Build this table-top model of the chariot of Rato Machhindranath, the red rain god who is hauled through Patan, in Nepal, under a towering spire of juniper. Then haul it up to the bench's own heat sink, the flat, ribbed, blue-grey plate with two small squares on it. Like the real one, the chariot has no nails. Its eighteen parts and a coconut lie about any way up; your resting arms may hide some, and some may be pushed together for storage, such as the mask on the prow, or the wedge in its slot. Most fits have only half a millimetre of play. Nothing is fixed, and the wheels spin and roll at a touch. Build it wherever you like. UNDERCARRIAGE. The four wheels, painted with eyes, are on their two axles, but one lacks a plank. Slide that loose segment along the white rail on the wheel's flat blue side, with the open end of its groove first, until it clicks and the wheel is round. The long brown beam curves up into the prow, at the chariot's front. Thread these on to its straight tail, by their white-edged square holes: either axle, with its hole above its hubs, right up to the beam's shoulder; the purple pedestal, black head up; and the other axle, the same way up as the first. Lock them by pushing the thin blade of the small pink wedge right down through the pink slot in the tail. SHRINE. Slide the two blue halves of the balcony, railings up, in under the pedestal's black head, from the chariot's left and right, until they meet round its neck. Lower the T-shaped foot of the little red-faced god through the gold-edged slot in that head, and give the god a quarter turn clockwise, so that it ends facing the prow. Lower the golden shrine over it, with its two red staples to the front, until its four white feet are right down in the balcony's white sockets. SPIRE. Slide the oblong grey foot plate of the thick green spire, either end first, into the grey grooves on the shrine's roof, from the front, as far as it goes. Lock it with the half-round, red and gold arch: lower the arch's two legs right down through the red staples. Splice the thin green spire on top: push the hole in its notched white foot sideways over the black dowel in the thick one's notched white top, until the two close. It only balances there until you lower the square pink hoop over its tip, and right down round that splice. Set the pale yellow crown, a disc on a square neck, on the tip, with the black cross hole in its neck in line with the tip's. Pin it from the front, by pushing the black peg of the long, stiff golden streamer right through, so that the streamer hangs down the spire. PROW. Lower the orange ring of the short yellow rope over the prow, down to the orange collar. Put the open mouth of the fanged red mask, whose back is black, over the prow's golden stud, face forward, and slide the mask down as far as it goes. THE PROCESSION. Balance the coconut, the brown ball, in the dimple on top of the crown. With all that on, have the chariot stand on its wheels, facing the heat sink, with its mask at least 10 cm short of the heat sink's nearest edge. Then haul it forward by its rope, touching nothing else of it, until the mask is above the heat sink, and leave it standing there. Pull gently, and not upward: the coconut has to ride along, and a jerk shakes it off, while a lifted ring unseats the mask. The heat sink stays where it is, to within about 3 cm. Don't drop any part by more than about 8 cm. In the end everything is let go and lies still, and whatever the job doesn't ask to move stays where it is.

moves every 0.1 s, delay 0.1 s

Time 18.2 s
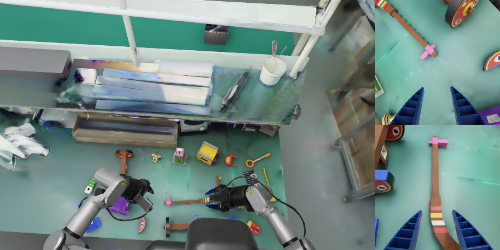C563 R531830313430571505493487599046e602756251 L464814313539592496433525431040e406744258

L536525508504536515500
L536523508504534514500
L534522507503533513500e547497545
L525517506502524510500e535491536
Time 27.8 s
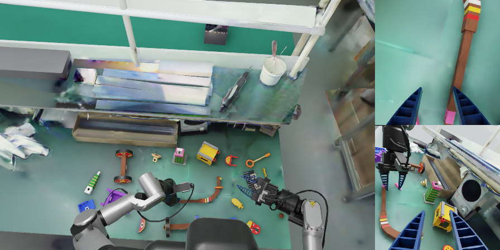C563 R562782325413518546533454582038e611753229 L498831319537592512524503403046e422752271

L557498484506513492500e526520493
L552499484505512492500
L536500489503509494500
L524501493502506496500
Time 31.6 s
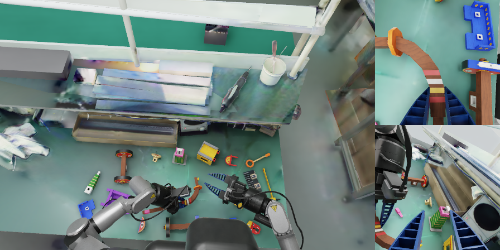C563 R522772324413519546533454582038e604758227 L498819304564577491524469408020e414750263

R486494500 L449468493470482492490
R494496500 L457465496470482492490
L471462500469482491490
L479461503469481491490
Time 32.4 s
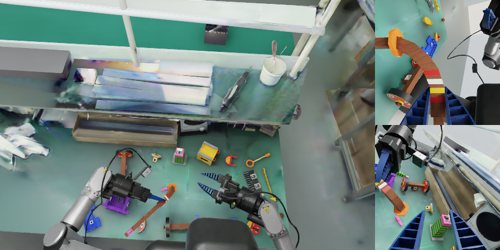C563 R519771324413518546533454582038e603759228 L482788304589539478535408481020e404740261

L534459524470483490490
L541461526471484490490
L546465525475486491490
L547469524478488492490
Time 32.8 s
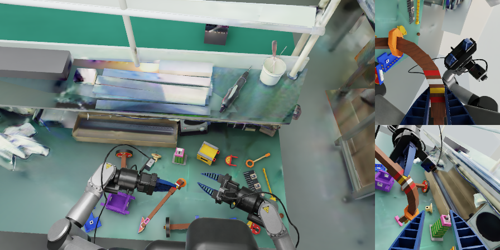C563 R519771324413518546533454582038e603759228 L495773315598518489520407530020e407741265

L536479516485492495490
L525487510491496497490
L512494504496498498490
L505497500
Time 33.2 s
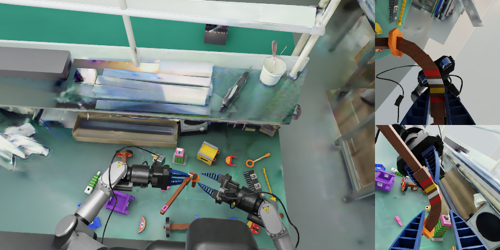C563 R519771324413518546533454582038e602759229 L508765322599510497510414549020e410744267

hold
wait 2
R495501503500500501509
R490502506500500500509
R486504509500500500505
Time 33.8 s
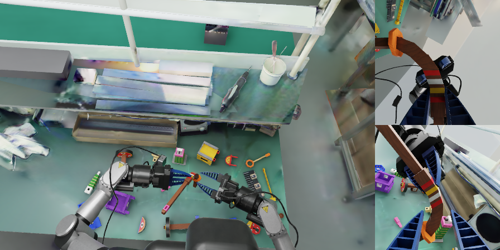C563 R517771325413518546533454582043e602760229 L509765322600509497509414550020e411744267

R483504511
R485504509
R488503506
R495502503
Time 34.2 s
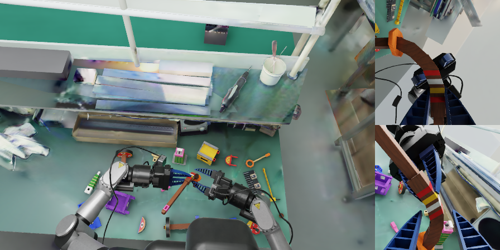C563 R511772328413517546533453582046e598761233 L509765322600509497509414550020e411744267

R499502501
R501502501
hold
R500501501500500500462
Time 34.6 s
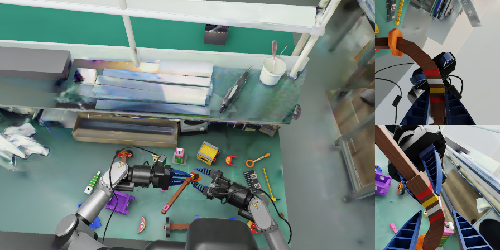C563 R510772329413517546533453582046e598762234 L509765322600509497509414550020e411744267

R500501500500500500462
R500500500500500500475
R501500500500500500489
R501500500500500500489
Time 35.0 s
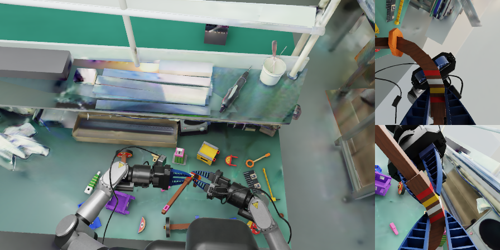C563 R510772329413517546533453582020e598762234 L509765322600509497509414550020e411744267

R500500500500500500489
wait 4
L500500500500500501516
L500500500500500501516
L500500500500500500513
hold
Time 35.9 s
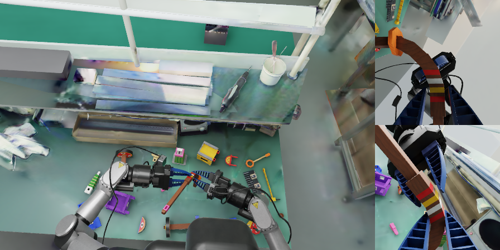C563 R510772329413517546533453582020e598762234 L509765322600509497509414550034e410744267

hold
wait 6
R509499500500503500490 L495500501
R517497501500505500490 L489499501
R535494502500511500490 L480500500500499501500
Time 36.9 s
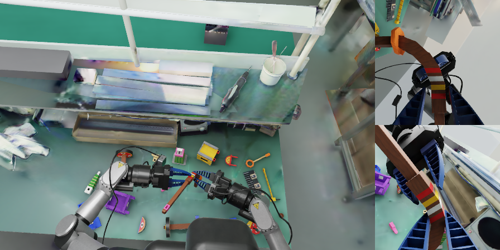C563 R512772329414518548535453581020e598761232 L508764322600509497509414550035e410743267

R548491503500515500490 L475502498499499503500
R558490501500518499490 L485514488496495508500
R562489502500519499490 L497523479493491513500
R564489501500519500490 L509538466489488519500
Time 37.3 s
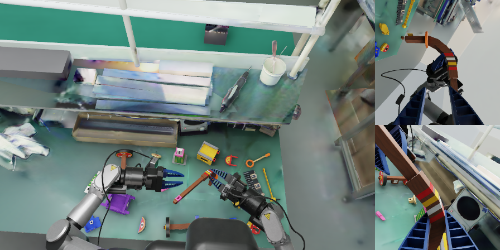C563 R532768331426518565552454572020e602758220 L502768319599516503513417554035e404739263

R564489502500520500490 L516547461487485523500
R560490501500519499490 L516550456485485525500
R556489501501517499490 L509551458485485527500
R532493500501510500490 L506530474492491517500e527419584
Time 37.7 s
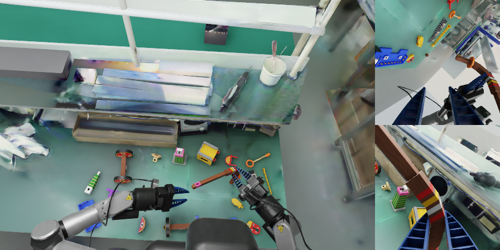C563 R557764333446518582569453555020e602754208 L508785306588545515522434572035e398726262

R519496500500506500490 L494543473488484526500e552420595
R517496501500505500490 L481560471484476537500e564442588
R512497501500504500490 L468575468481472548500e575464580
R504498500 L453590463478472559500e588482573
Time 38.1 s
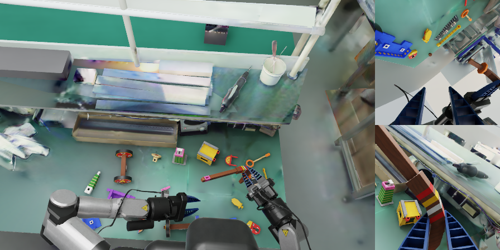C563 R566763333454518587574453549020e601753204 L520788299583552518516446582035e407715283

L442591455475474564500e597493564
L438584449473477565500e601502553
L441565452474479561500e596506539
L450547458476481555500e587511526
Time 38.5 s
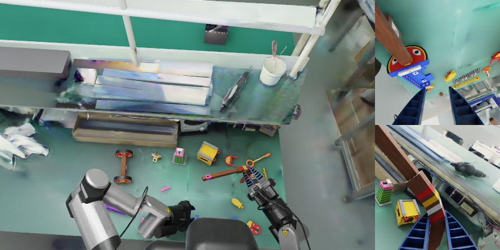C563 R566762333455518588574453548020e601753204 L513809291546587518507476597035e428714299

L465526469481485542500e565513514
L480512479486489529500e543513506
L496502491494494512500
hold
